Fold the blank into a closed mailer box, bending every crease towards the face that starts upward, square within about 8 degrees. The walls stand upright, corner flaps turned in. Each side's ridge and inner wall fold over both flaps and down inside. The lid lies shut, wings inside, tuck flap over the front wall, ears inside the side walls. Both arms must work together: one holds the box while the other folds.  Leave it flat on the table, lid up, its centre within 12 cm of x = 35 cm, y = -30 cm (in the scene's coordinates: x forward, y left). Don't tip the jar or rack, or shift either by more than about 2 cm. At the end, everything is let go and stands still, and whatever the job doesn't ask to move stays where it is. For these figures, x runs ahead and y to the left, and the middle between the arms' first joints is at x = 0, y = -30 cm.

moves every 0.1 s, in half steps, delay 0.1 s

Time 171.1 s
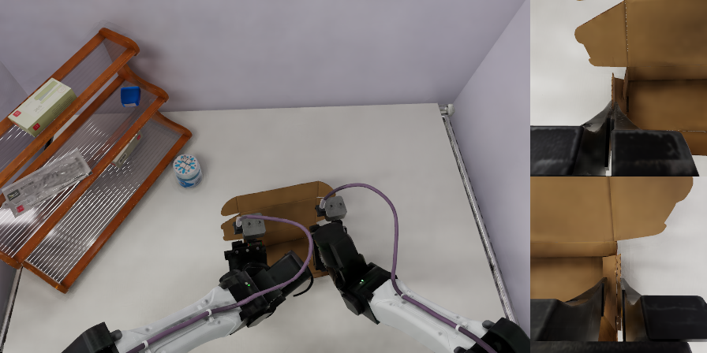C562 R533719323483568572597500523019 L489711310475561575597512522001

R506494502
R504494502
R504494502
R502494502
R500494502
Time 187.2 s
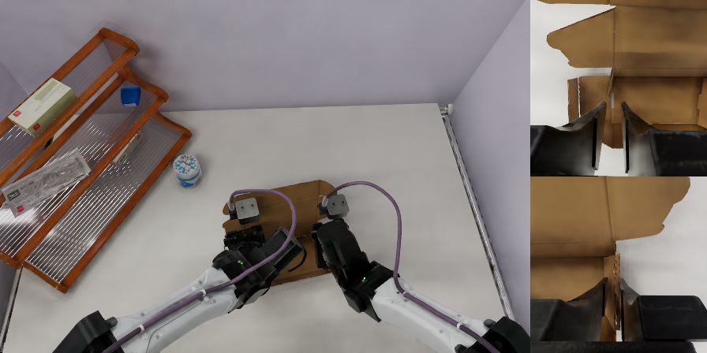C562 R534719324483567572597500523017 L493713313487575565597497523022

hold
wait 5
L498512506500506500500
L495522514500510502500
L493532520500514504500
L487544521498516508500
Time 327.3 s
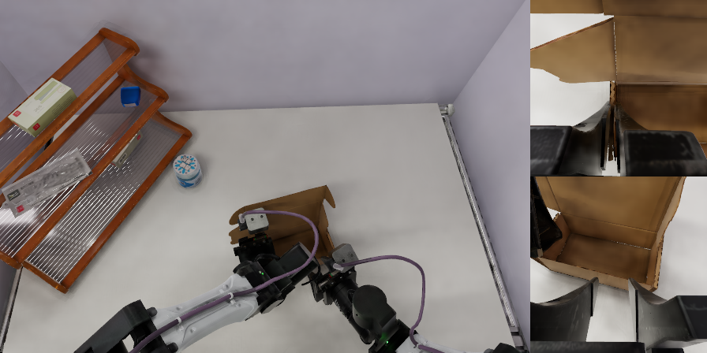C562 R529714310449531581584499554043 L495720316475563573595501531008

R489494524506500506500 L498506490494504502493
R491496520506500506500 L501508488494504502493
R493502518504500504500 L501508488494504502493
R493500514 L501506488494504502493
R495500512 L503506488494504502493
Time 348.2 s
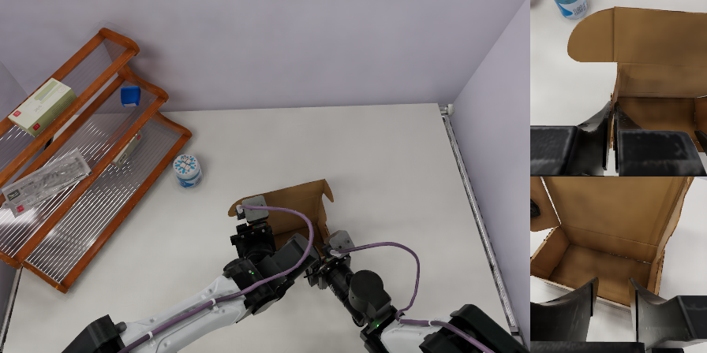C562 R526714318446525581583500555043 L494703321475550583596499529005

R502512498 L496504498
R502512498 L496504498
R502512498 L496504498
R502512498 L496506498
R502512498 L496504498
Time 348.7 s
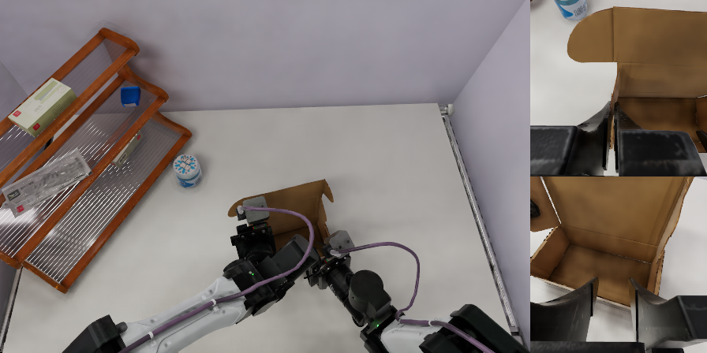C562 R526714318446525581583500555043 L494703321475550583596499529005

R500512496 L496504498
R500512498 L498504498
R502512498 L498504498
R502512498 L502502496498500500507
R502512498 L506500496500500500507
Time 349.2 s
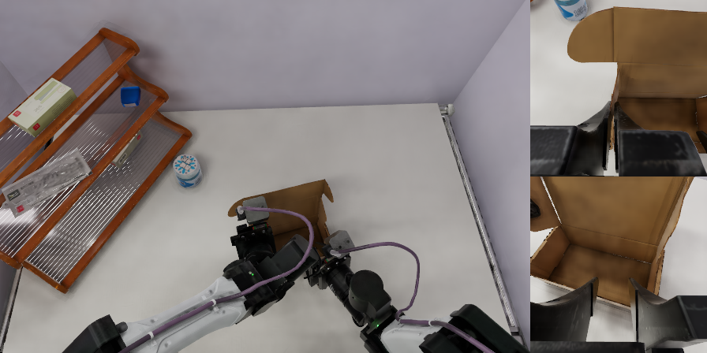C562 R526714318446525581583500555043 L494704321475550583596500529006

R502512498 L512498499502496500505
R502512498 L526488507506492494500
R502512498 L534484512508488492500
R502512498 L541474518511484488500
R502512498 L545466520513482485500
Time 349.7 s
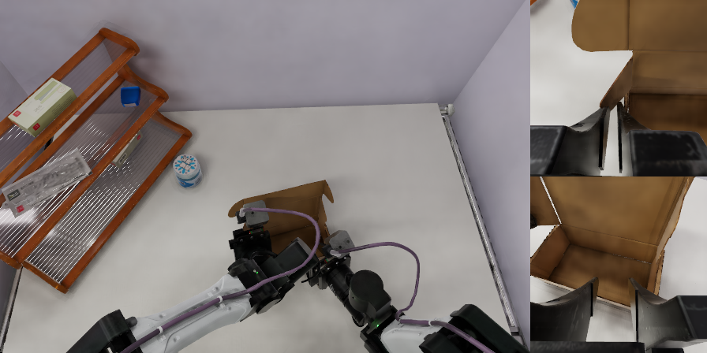C562 R526714318446525581583500555043 L490708319468552579594511532011

R502512498 L545466516515482485500
R502512498 L537470514515486485500
R502512498 L532472511513490487500
R500512496 L526472509513494485505
R500512496 L524468511515496485505
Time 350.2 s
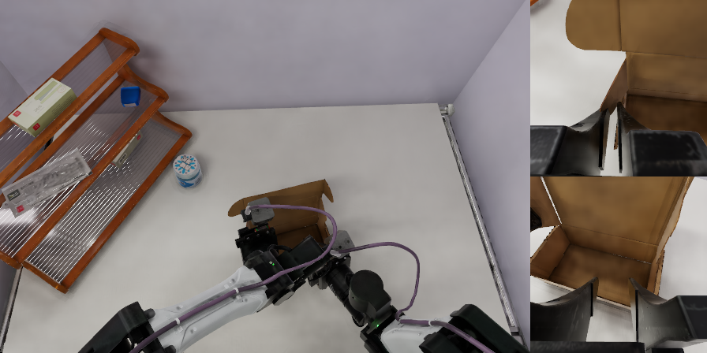C562 R526714318446525581583500555043 L492707319461552576592512539012

R502512498 L527468513515496483500
R502512498 L527468513515496483500
R502512498 L527470513515496483500
R502512498 L529468513515498483500
R502512498 L529468515515498483500
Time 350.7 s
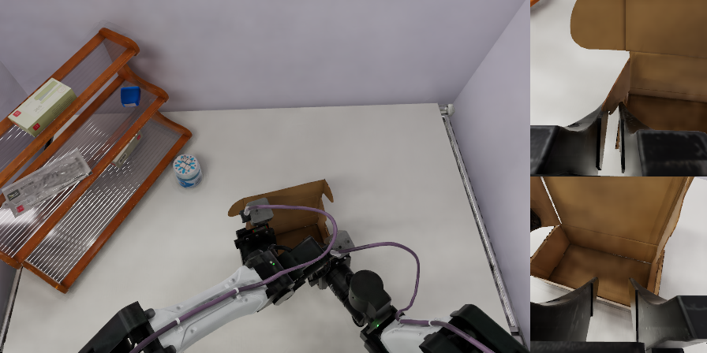C562 R526714318446525581583500555043 L491707319461552576591512539015

R502512498 L529468515515498485500
R502512498 L529470515515498485500
R502512498 L527470513513500485500
R500512496 L524476511511500488500
R500512496 L512484507506500492500
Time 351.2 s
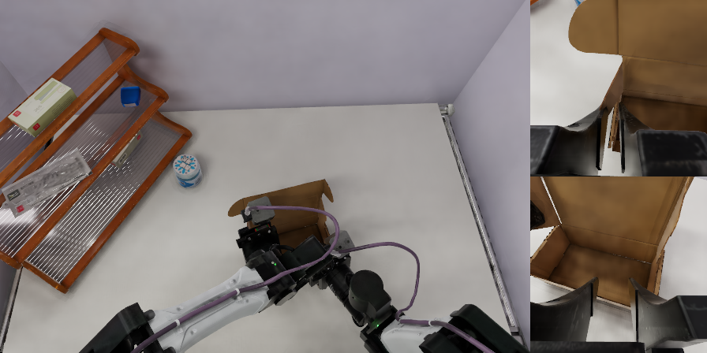C562 R526714318446525581583500555043 L494705320462550578591506540015

R502512498 L506488504
R502512498 L502492502
R502512498 L500494500
R500512498 L498494498
R502512498 L498494498
R502512498 L498496498
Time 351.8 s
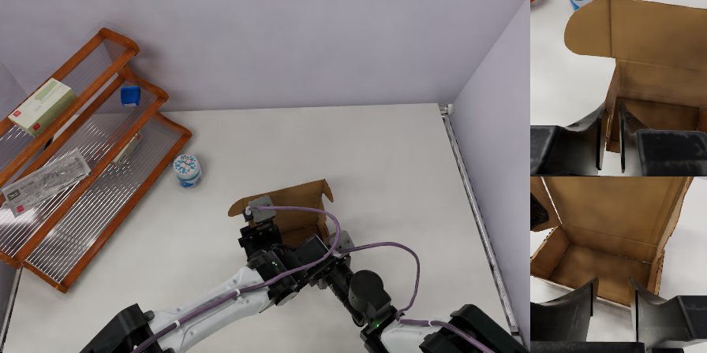C562 R526714318446525581583500555043 L495704321463549579591502541015

R502512498
R502512498
R502512498 L498504498
R502512498 L498504498
R502512498 L498504498
R502512498 L498504498
R500512496 L498504498
R500512496 L498504498
R502512498 L498504498
R502512498 L502504500498498502500
R502512498 L508504502498496502500
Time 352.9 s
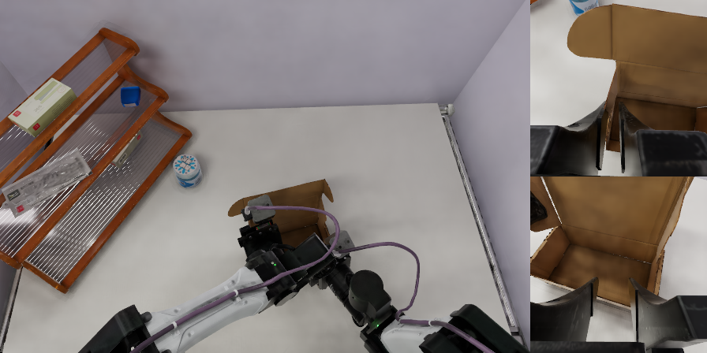C562 R526714318446525581583500555043 L495703321464549579591502541015

R502512498 L512504503498492502500
R502512498 L516510505498492504500
R502512498 L512526503496490508500
R502512498 L506536500493490512500
R502512498 L504534500494490510500
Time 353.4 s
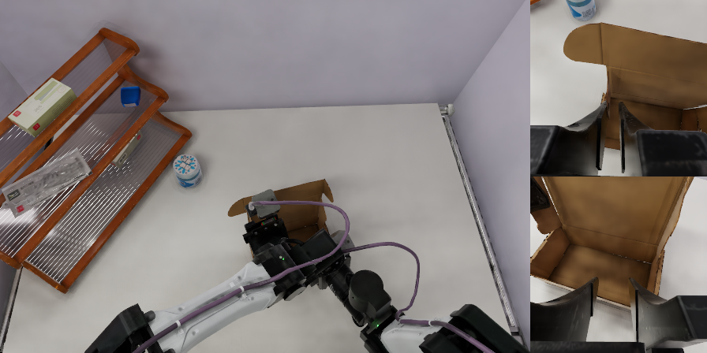C562 R526714318446525581583500555043 L499700323462549579590499544015

R500512498 L506530500496490510500
R500512496 L502528498496492510500
R502512498 L498528498496494510500
R502512498 L488530493496500510500
R502512498 L482528495496504508500
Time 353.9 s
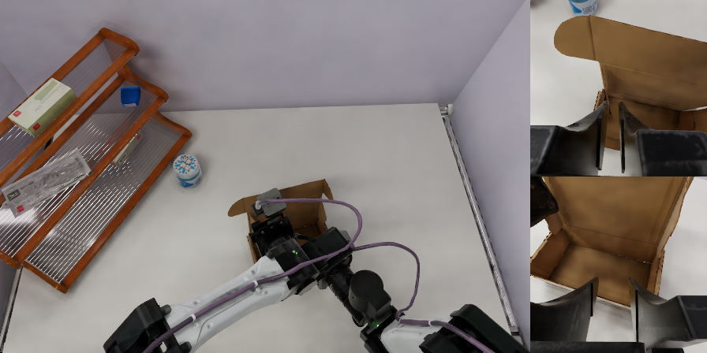C562 R526714318446525581583500555043 L500700323459549577588499547015

R502512498 L480528495498506508500
R502512498 L476520495498510506500
R502512498 L480506495500512502500
R502512498 L482504497500512500500
R502512498 L492504502500510500500
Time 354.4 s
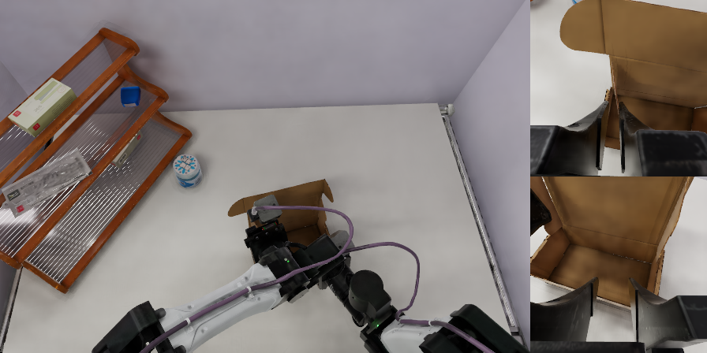C562 R526714318446525581583500555043 L497703321461549578590503543015

R502512498 L496506506498506500500
R500512498 L498512506
R500512496 L494516502
R502512498 L492516502
R502512498 L492516502
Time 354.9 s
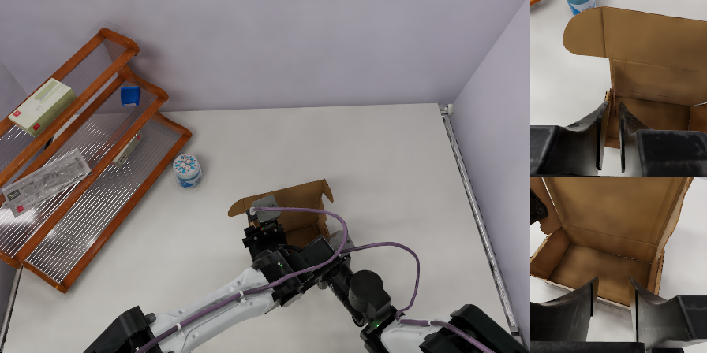C562 R526714318446525581583500555043 L497702321464548580591501541015

R502512498 L492516500
R502512498 L496514498
R502512498 L500510496
R502512498 L504506498
R502512498 L502504498
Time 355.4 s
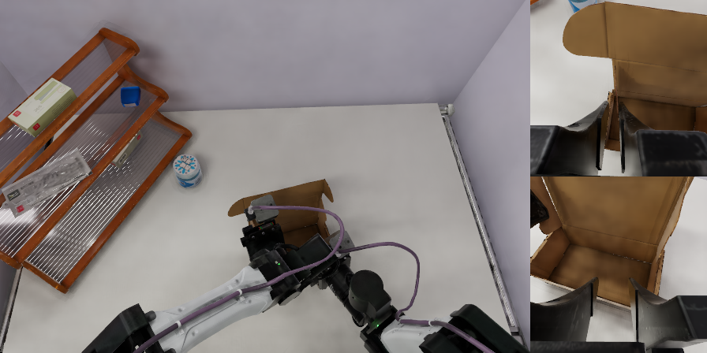C562 R526714318446525581583500555043 L496703321463549579591503541015

R502512498
R500512498
R502512498
R502512498
R502512498 L498500500500502500500
R500512498 L496500498500506500500
R502512498 L494498498502508498500
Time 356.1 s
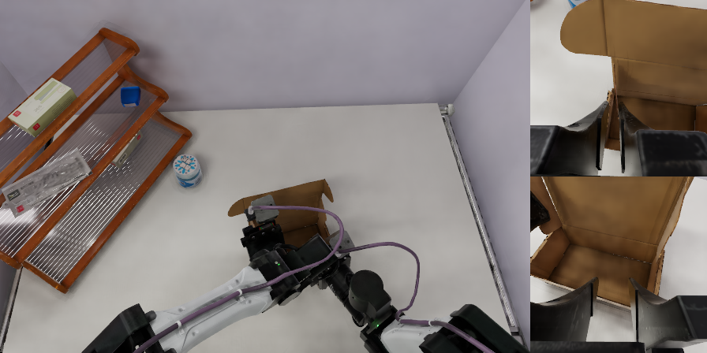C562 R526714318446525581583500555043 L496704321464550579592503540015

R502512498 L494490500502508496500
R502512498 L498482504504508494500
R502512498 L500482506504510494500
R502512498 L500488506504508494500
R502512498 L502490506502504496500
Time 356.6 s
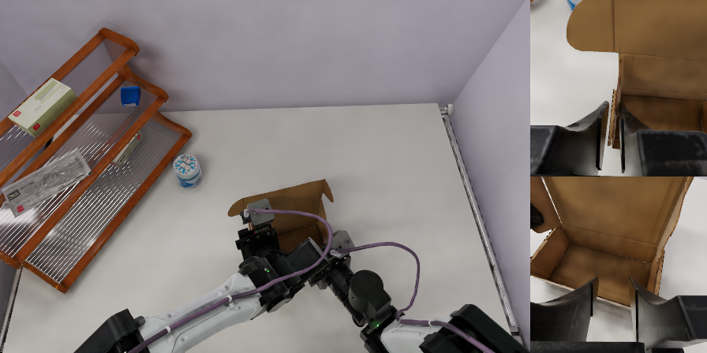C562 R526714318446525581583500555043 L494705320468550580594504535015

R500512498 L512490511
R502512498 L518490511
R502512498 L518490511
R502512498 L518490511
R500512498 L516492509
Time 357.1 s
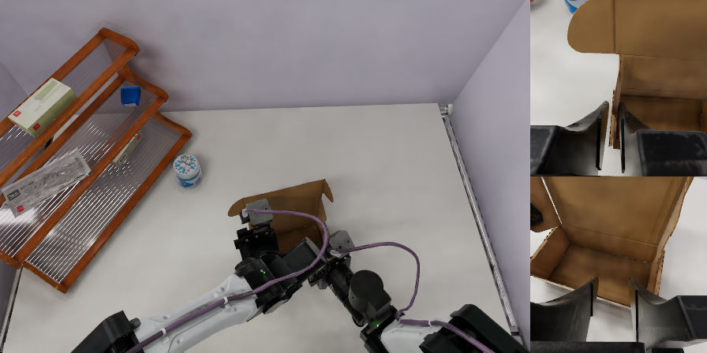C562 R526714318446525581583500555043 L494704320469550581594503534015

R502512498 L514496507
R502512498 L512498507
R502512498 L506506502
R502512498 L500512498
R502512498 L498508496
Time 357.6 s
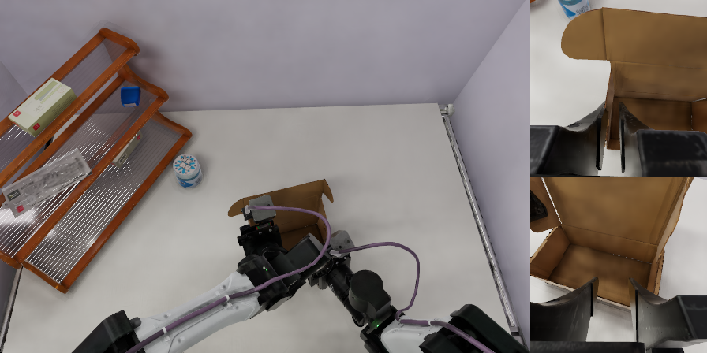C562 R526714318446525581583500555043 L496703321470549582594501534015

R502512498
R502512498
R502512498
R502512498
R502512498 L502500500
R502512498 L504500502
R500512498 L506500502
R500512498 L508500504
R502512498 L510500504
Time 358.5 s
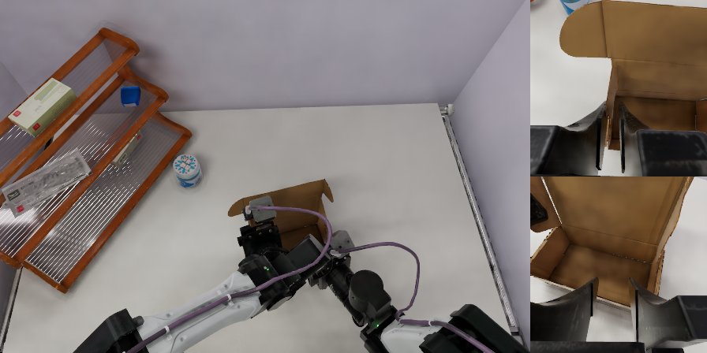C562 R526714318446525581583500555043 L496704321469550581594502534015

R502512498 L512500505
R502512498 L510500504
R502512498 L512498505
R502512498 L510498502
R502512498 L508498502
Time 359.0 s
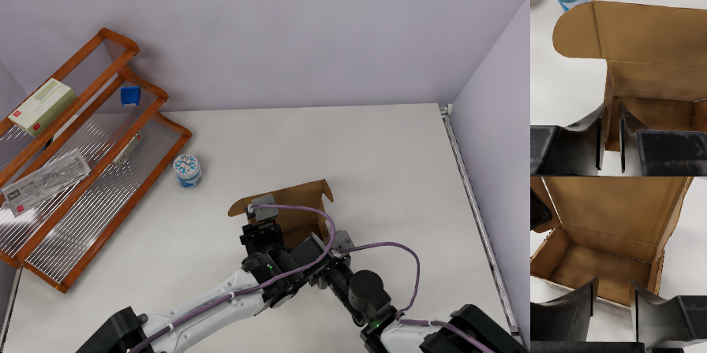C562 R526714318446525581583500555043 L497704322469550581594502535015

R502512498 L506500500
R502512498 L506500500
R502512498 L506500500
R502512498 L506498500
R500512498 L506498500
R500512498
R502512498
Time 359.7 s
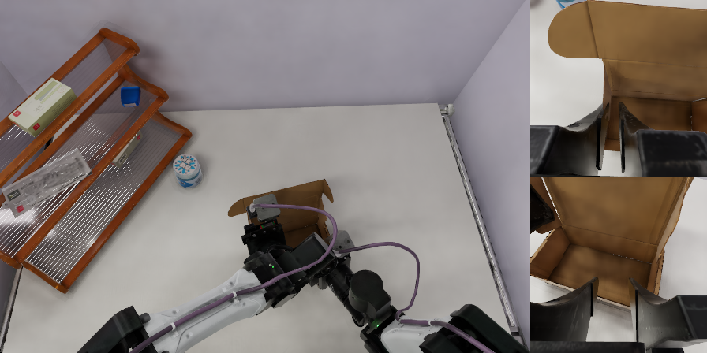C562 R526714318446525581583500555043 L498704322469550581594502535015

R502512498
R502512498
R502512498
R502512498 L496500500
R502512498 L492500498
R500512498 L490500498
R500512498 L486500497
R502512498 L488500497
R502512498 L488500495
R502512498 L488500495
R502512498 L488500495
R502512498 L488500497
R502512498 L490498498
R502512498 L494492500
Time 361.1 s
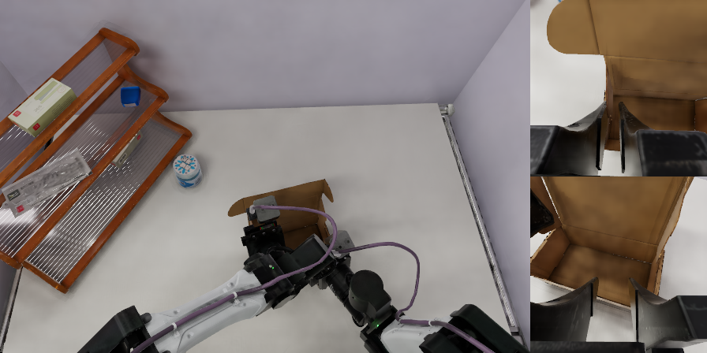C562 R526714318446525581583500555043 L497705321469550581594503534015

R502512498 L498486500
R500512498 L502484500
R500512498 L502488502
R502512498 L500494502
R502512498 L500500502
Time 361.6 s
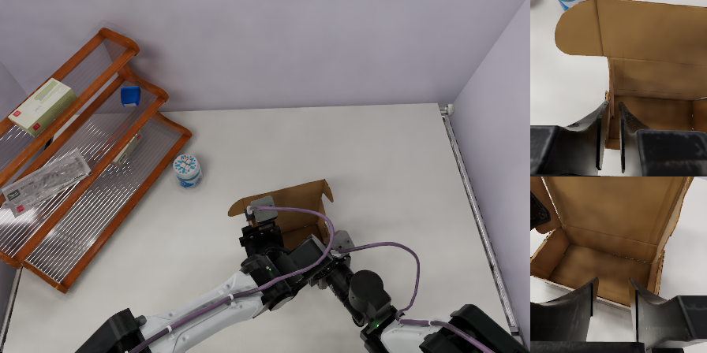C562 R526714318446525581583500555043 L497704321470550581594501534015

R502512498
R502512498
R502512498 L498502500
R502512498 L496502498
R502512498 L494502498
R502512498 L492502498
R502512498 L490502498
R500512498 L490500498
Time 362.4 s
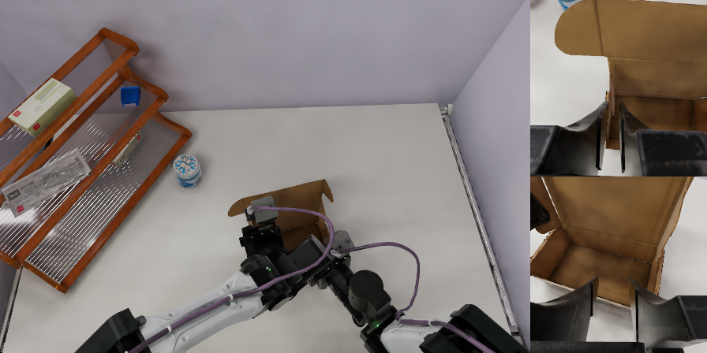C562 R526714318446525581583500555043 L497704321470550581594502534015

R500512498 L492498498
R502512498 L494498500
R502512498 L498500502
R502512498 L502500502
R500512498 L506494490500500500506
R502512498 L509488480500500500506
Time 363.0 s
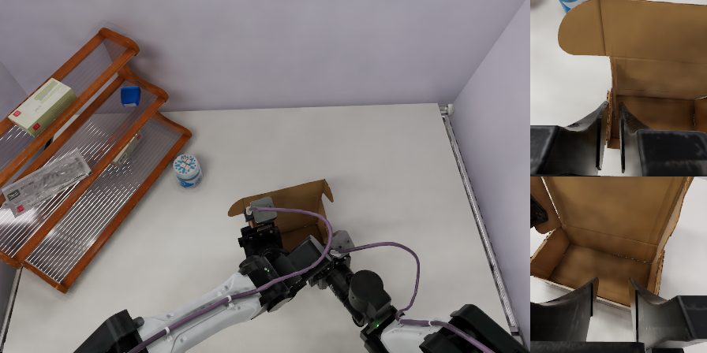C562 R526714318446525581583500555043 L496704321470550581594502534016

R502512498 L511484474
R502512498 L509482480
R502512498 L509476482
R502512498 L507472488504496494500
R502512498 L507470486506496494500
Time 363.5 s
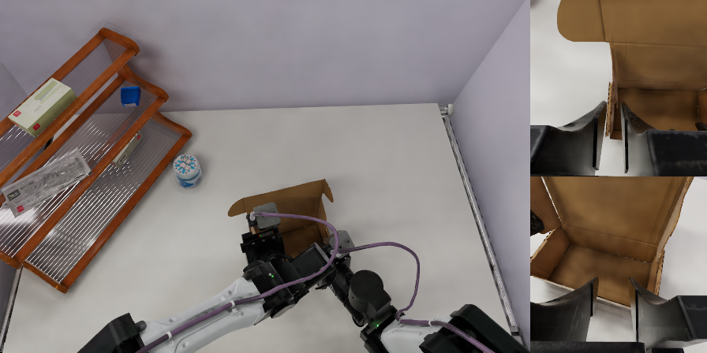C562 R526714318446525581583500555043 L497704317470551581595505532021

R502512498 L509468486506496494500
R502512498 L509468486506496496500
R502512498 L509468488506494496500
R502512498 L504472492506494496500
R502512498 L500476496506494498500
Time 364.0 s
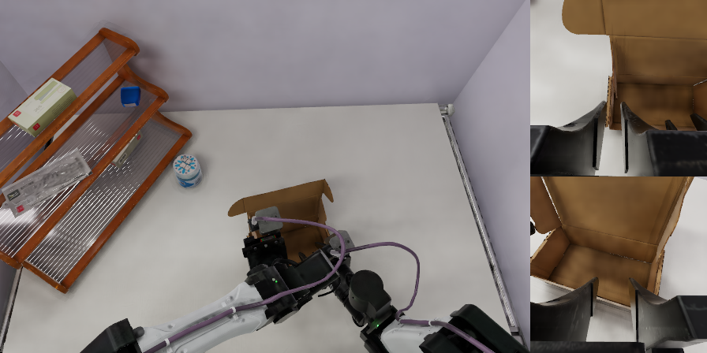C562 R526714318446525581583500555043 L499702314471551581595503532021

R500512498 L498482500506496498500
R502512498 L498482502506496498500
R500512498 L500482502506496498500
R502512498 L500480502506496498500
R502512498 L500482502506496498500
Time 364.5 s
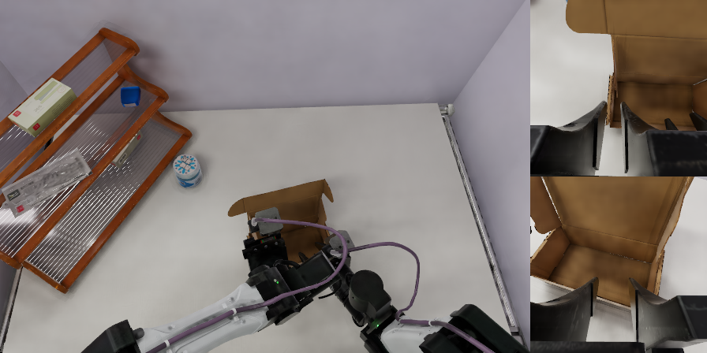C562 R526714318446525581583500555043 L498701314470551581594503533021

R502512498 L502484502
R502512498 L500492502
R502512498 L500496500
R502512498
R502512498
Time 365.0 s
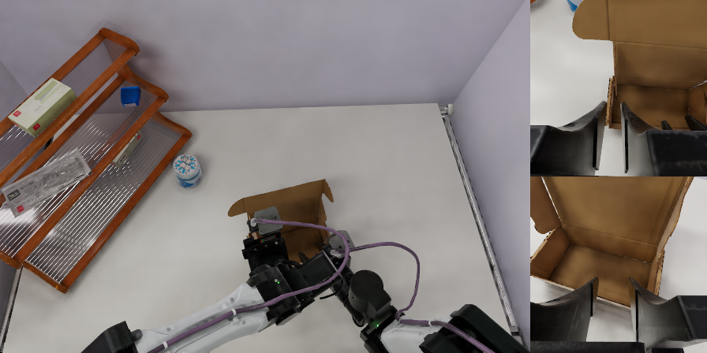C562 R526714318446525581583500555043 L498699314469549581594502535021

R502512498
R500512498
R500512498 L490500496500516500500
R502512498 L480498489500532502500
R502512498 L469500485500546502500
R502512498 L477500485498554502500
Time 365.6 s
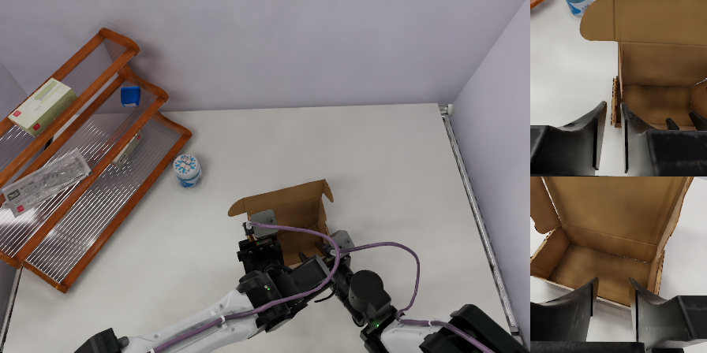C562 R526714318446525581583500555043 L495698312474548584596502529021

R502512498 L486504493498558500493
R502512498 L490512498498562502493
R502512498 L492518494498564504491
R500512498 L494514492498568504500
R502512498 L500514498500566500500
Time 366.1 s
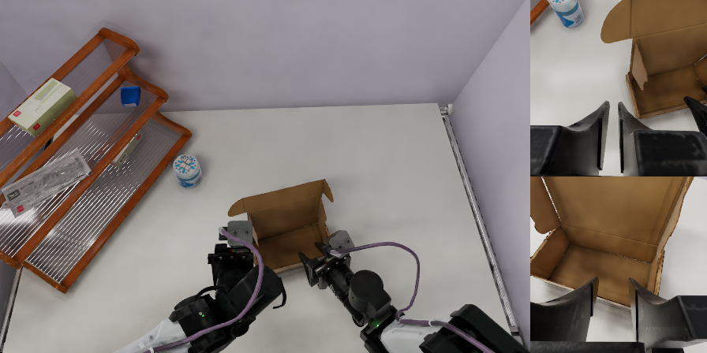C562 R526714318446525581583500555043 L486696309498547588600502501013

R502512498 L502516506502566496500
R502512498 L504520510502566492500
R500512498 L506522510504568490500
R502512498 L508516508507570488500
R502512498 L512510505509572486500
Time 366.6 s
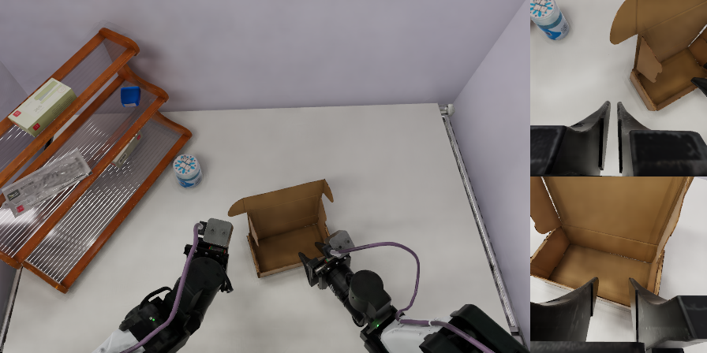C562 R526714318446525581583500555043 L480697311520547586597500477011

R502512498 L514508503509572486495
R502512498 L514506499511574486495
R502512498 L514508495511574484492
R502512498 L512508493511576484500
R502512498 L522506499509576482500
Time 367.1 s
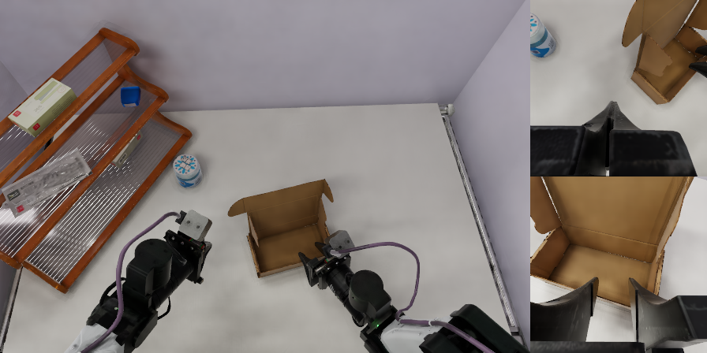C562 R526714318446525581583500555043 L473697315547543577586494450000

R502512498 L532510507505576480500
R502512498 L537512514501574480500
R502512498 L539494524505572476500
R500512498 L535482526507572474500
R500512498 L531486521505570474500
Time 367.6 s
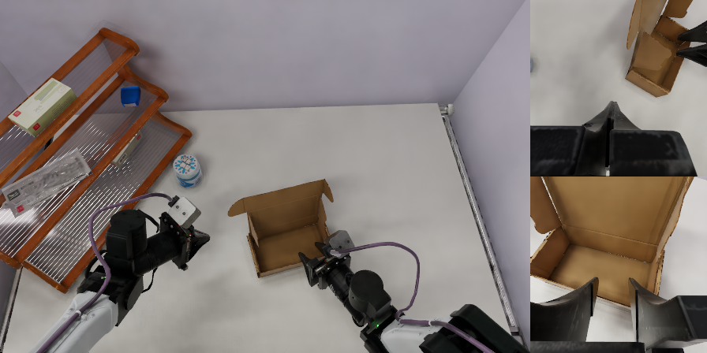C562 R526714318446525581583500555043 L472700321571540558568485428000

R502512498 L525496515501570474500
R502512498 L522504509497570474500
R502512498 L518508505495568474500
R502512498 L516508503493568472500
R502512498 L528510495489564473500
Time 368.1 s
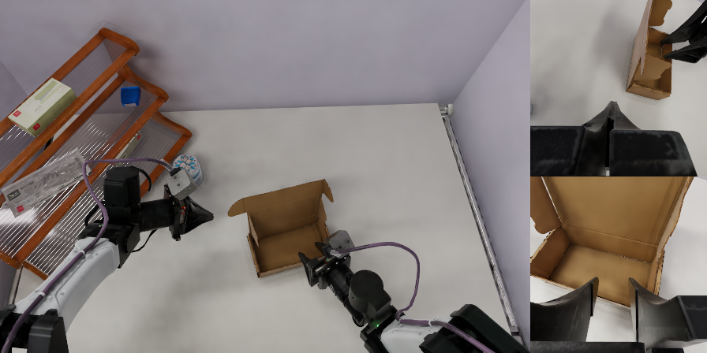C562 R526714318446525581583500555043 L474698331588533535542480412000

R502512498 L543510488485560473500
R502512498 L553512480481556473500
R502512498 L557512479479554473500
R502512498 L563510479477554473500
R500512498 L561510479473552473500
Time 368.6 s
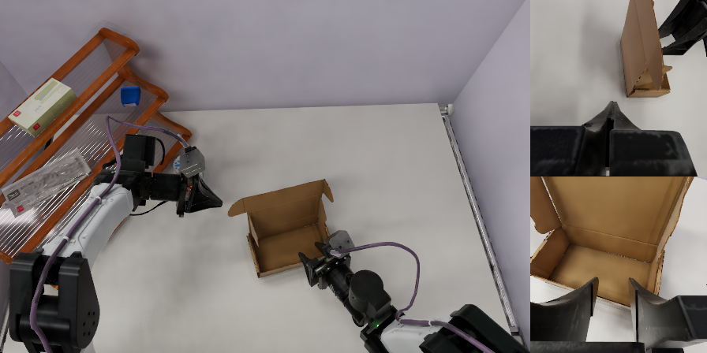C562 R526714318446525581583500555043 L479698339595531508516476404000

R502512498 L559510469473538473500
R502512498 L554510458473526473500
R502512498 L548504452475514475500
R502512498 L539494472483508475500
R502512498 L535496488487504475500
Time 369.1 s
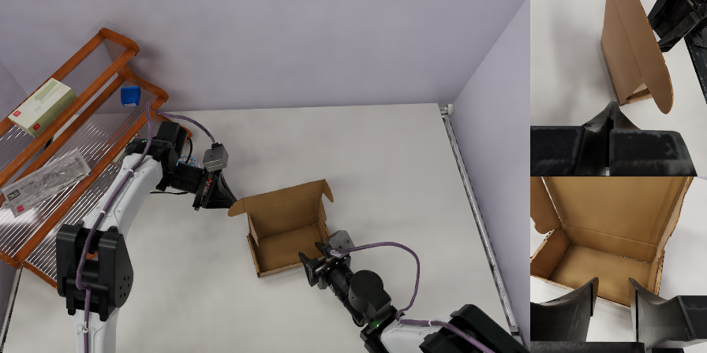C562 R526714318446525581583500555043 L488700337595530487497470405000

R502512498 L530498491487502475500
R502512498 L532500493487502475500
R500512498 L535500490487504475500
R502512498 L535498488487506475500
R502512498 L535498488487506475500
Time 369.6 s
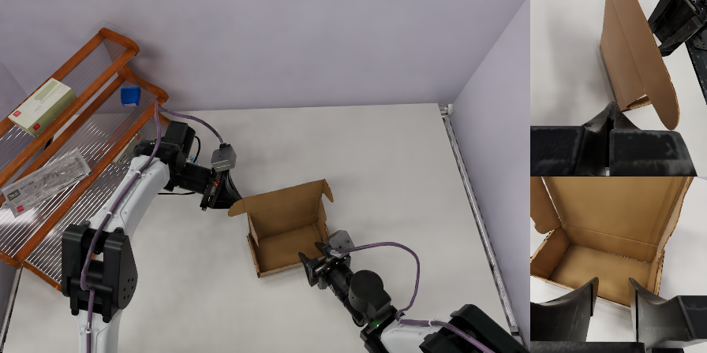C562 R526714318446525581583500555043 L492701337595530486496469405000

R502512498 L529498487487504475500
R500512498 L522500491487504475500
R502512498 L517500489487504475500
R502512498 L515498487487504477500
R502512498 L513498487487504477500
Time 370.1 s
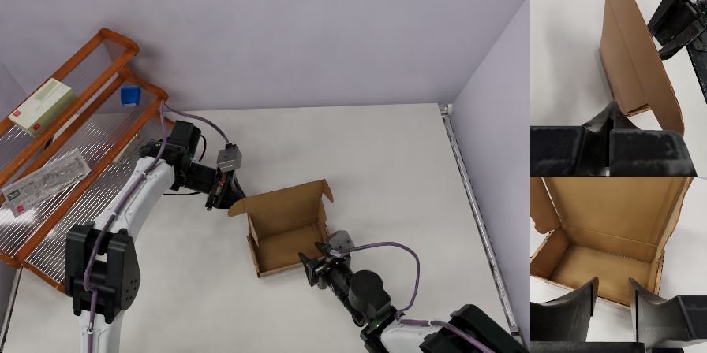C562 R526714318446525581583500555043 L494701337595529486495469405000

R502512498 L513498487487504477500
R502512498 L513498487487504477500
R502512498 L511498486487504479500
R500512498 L508498490491504484500
R502512498 L506498494493502488500
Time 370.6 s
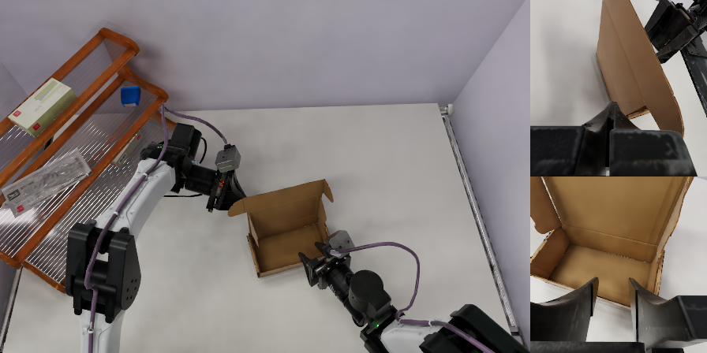C562 R526714318446525581583500555043 L495701336596523484493467406000

R502512498 L504494496496502492500
R502512498 L502490498
R502512498 L500492500
R502512498 L498496500
R502512498
